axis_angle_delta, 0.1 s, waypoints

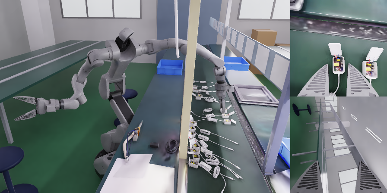R 46 -789 266, 0 -98 18, -13 18 98, 119. L 518 611 27, 13 14 -98, 77 -64 1, 57. Base. Head 32 44. Camera 1407 -886 822, -73 56 -39, 61 79 0

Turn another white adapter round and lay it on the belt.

right position: 0.0 0.0 0.0; rotation: 0.99 -0.04 -0.12 0.4
left position: -0.3 -0.2 1.1; rotation: -0.01 0.85 0.52 0.7; gripper: 5.8
base: 0.0 0.0 0.0
head: -0.1 -0.1
